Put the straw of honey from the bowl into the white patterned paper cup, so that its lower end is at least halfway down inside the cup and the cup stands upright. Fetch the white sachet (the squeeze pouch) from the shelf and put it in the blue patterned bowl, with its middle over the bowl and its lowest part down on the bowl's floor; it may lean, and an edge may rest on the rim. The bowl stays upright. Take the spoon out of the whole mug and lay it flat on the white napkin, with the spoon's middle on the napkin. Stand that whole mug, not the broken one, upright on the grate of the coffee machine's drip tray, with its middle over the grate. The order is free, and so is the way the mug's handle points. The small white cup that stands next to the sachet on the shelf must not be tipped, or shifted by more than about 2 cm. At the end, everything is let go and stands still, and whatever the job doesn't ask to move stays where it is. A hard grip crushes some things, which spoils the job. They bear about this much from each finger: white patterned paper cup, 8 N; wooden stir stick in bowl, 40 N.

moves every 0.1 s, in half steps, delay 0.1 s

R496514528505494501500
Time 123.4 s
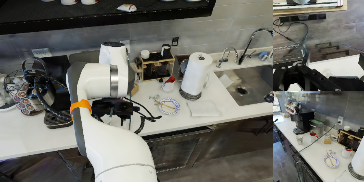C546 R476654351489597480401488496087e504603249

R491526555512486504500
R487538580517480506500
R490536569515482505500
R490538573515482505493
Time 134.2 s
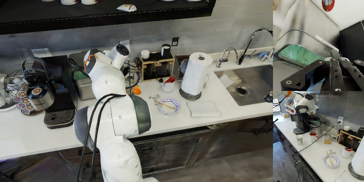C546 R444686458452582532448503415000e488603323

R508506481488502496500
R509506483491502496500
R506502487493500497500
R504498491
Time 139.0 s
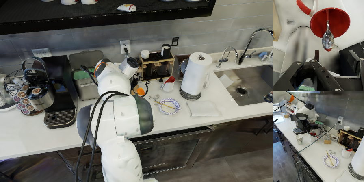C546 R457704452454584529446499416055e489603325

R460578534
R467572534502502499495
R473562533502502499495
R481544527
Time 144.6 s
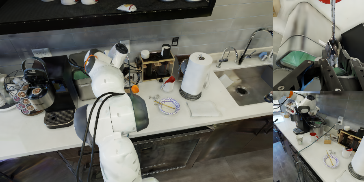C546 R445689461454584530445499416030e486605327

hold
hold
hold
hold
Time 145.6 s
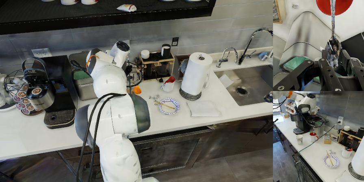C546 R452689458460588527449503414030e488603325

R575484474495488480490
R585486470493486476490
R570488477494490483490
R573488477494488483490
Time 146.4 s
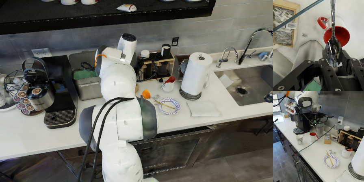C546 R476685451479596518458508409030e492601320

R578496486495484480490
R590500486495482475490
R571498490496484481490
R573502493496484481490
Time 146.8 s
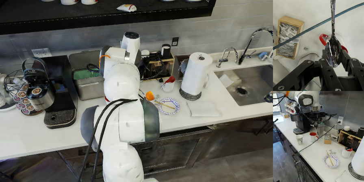C546 R488684447488598515464510407030e494600319

R576506494495484480490
R587510494494482478490
R571510497496486481490
R573516501496486481490
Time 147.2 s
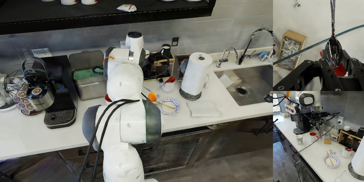C546 R499685445498599512471511405030e495600319

R577524500496484481490
R587530501494482478490
R570528504495486484490
R572532511495486484490
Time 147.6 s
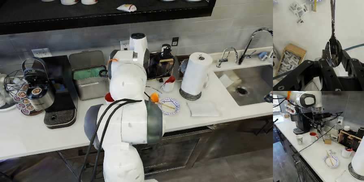C546 R511687443507599509477511403030e496600319

R575536516496486481490
R585542517497484479490
R569538522499486482490
R572540522500486484490
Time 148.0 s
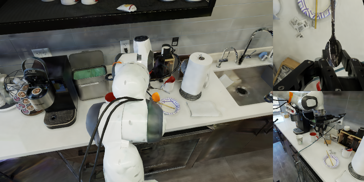C546 R522691442515599506482509402030e497601321

R575542525499484482490
R586546523499482479490
R570540523500486484490
R573542524500486484490
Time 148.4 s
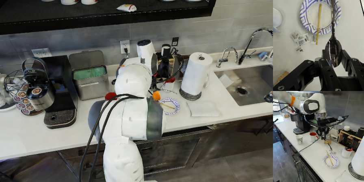C546 R533696442524597505488508401030e497602324

R577542524499484482490
R587546525499484479490
R570540523500486484490
R572542522500486484490
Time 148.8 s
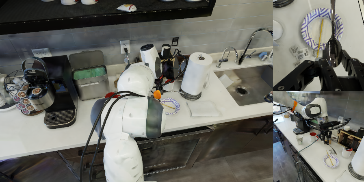C546 R544701442532595504493507401030e498604327

R577542524499484482490
R588546522498482480490
R572540522498486485490
R574542523498486485490
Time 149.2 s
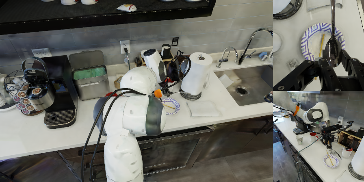C546 R555706442540592504498505400030e498606331

R577544524497484483490
R589546524498484480490
R573540524498486485490
R576544522498486485490
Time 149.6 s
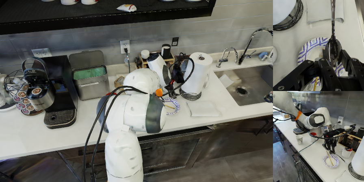C546 R566711442547588504503503400030e500609335

R579544523498486485490
R589548524500486484490
R574542523500488488490
R577544524499488491490
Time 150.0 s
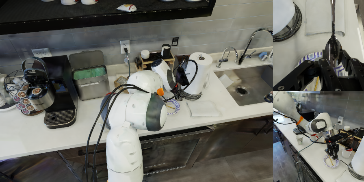C546 R576716441553585505507501400030e501612338

R580546524499490491490
R589548524499490491490
R577542524499490491490
R579548523500492493490
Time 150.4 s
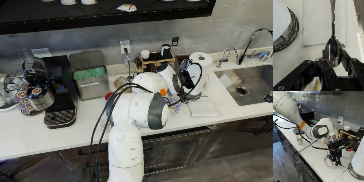C546 R587722440555583505509500400030e504616342

R582550523501492495490
R589556524502492496490
R574548523501494497490
R567556523502494499490
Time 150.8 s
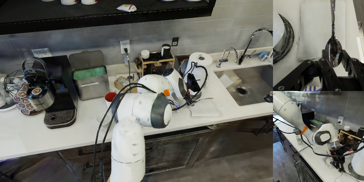C546 R597727439557582505510499400030e507620346

R553560526503494501490
R545564529504494502490
R534554529504494502490
R522554529504494502490
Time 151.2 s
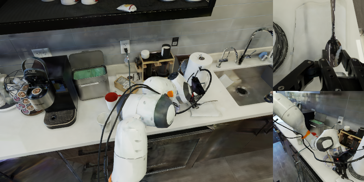C546 R605733439558581505510498401030e511625349

R511550531502494503490
R506550529503496505490
R506548529505496504490
R507544526505496504490
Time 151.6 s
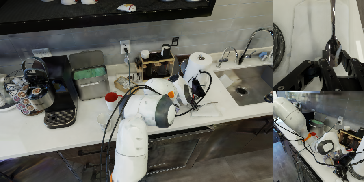C546 R607738439559581504511497401030e512628352

R507542526505498504490
R505540525505498504490
R504540526508498505490
R504536526508498505490
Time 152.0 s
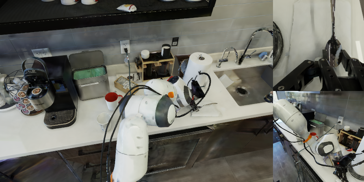C546 R607741439559581504512497401030e513630353

R505532525508500505490
R504530523508500505490
R504526526508500505518
R503524524508500505518
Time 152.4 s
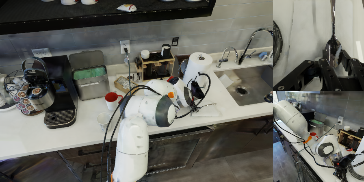C546 R607742439559581505513497401030e513631353

R503524524508500505518
R503522524508500505511
R503524524508500505500
R504522519505500504500
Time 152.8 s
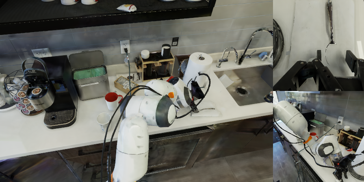C546 R607743440558581506513498401048e513631354

R504516514
R502508508
R500500504
R498496501
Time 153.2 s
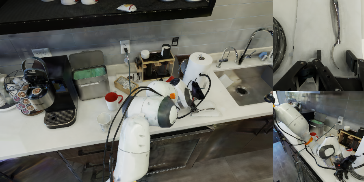C546 R608746442557582507512500401048e515634355

R497496499
R498498497
R497498495
R497498495
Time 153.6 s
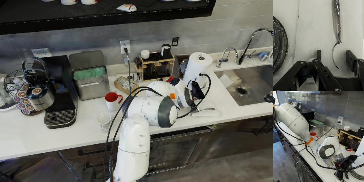C546 R608746443557582507512500401048e515634355

R497498495
R497498495
R497498495
R497498495
R497498495
R497498495
R497498495
R497498495
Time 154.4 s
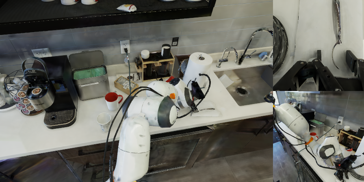C546 R608746443557582507513500401048e515634355

R497498495
R498498497
R498498497
hold
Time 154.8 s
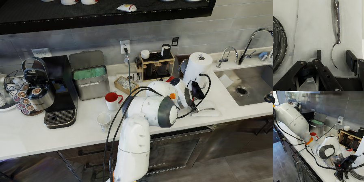C546 R608746442557582507513500401048e515634355

hold
hold
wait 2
R496458500
R490416499
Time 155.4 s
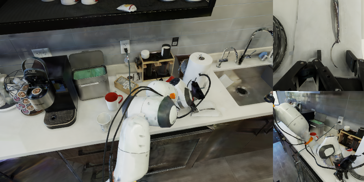C546 R607745442557582507513500401048e515632354

R459396501499506503500
R427392502500510507500
R403424502499512510500
R393458504500514512500
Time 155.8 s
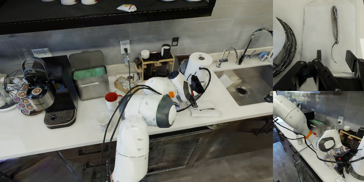C546 R602732444556582507511501401048e512626350

R399484502500516512500
R406496503499518510500
R412498504501520509500
R416496508501520509500
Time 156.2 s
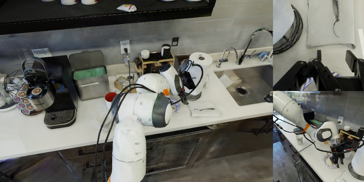C546 R586728446551586504507500400048e507621347

R417492510502520508500
R416488511502520508500
R419486513502520508500
R418486514502520508494
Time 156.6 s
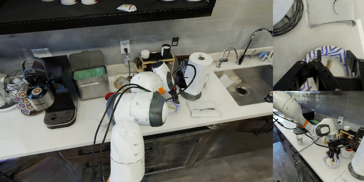C546 R571727447546589500501500400048e503619346

R417486517502522508494
R421486520501522506500
R420486522501522506500
R420486522503520505500
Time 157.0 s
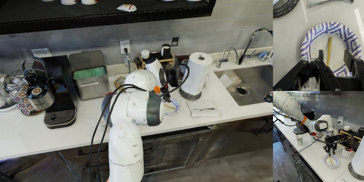C546 R557726448541591497494500400041e500618345

R427488523503520505500
R452490517502516503500
R463490515501516502500
R472490515501516502500
